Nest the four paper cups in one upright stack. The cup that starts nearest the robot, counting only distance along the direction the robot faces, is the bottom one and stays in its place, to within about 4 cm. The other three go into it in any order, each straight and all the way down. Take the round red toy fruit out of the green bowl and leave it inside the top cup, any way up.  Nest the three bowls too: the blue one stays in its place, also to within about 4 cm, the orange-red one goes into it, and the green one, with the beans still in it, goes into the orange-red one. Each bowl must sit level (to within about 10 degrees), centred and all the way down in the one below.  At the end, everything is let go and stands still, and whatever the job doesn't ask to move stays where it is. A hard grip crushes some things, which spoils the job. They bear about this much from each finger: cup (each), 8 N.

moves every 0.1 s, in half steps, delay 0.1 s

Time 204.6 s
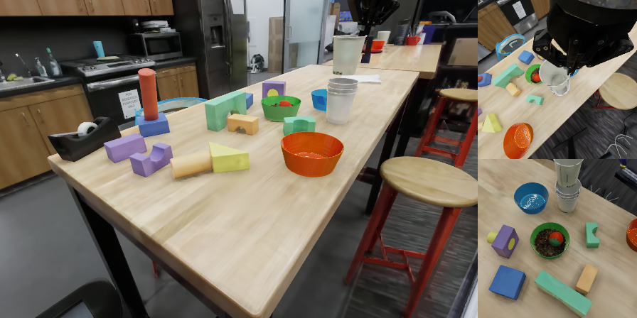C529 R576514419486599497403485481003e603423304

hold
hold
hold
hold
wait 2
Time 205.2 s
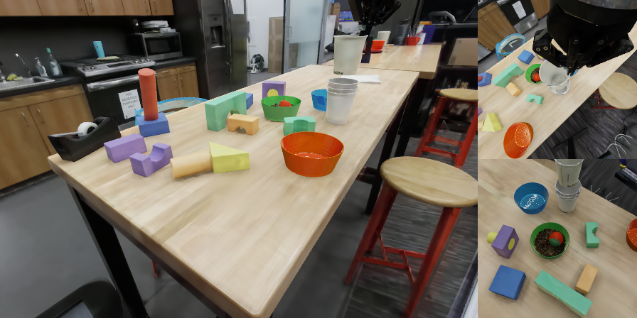C529 R576514418486599497403485481003e604423304

hold
R497530500
R499560499
R500582500
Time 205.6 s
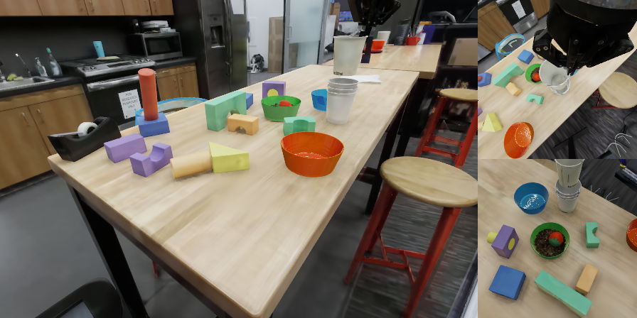C529 R576515418486599496403485481003e603423304

R498574504
R498568507
R498558510
R497552511
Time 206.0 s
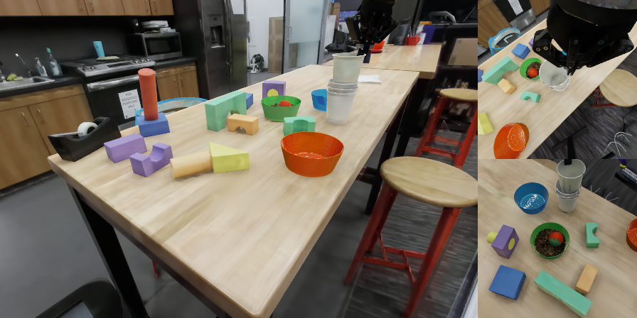C529 R576525416487599496402487482003e602423306

R497546511503496506498
R495540512503496506498
R495534512503496506498
R498530513503498506498
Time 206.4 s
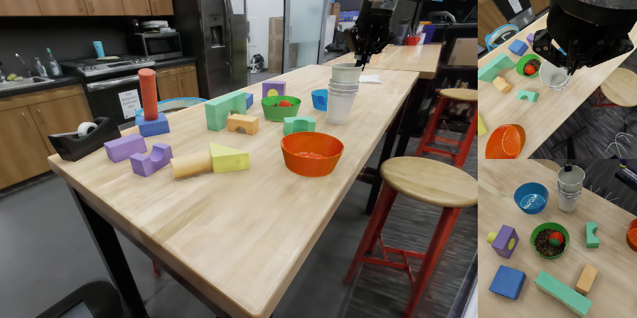C529 R576531416488599496403487482003e601423307

R498528513
R498528513
R499528511
R501522513
